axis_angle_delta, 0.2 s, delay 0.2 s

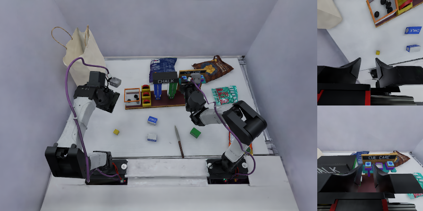R 415 -109 207, 99 4 11, 4 -100 -1, 32. L 257 296 187, 42 -5 -91, -36 -92 -12, 47. Camera -171 40 954, 49 0 -87, -1 -100 0

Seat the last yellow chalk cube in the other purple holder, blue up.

right position: 0.1 0.0 -0.1; gripper: 3.2
left position: -3.7 -1.0 -6.2; rotation: 0.25 0.95 -0.19 17.9; gripper: 4.6
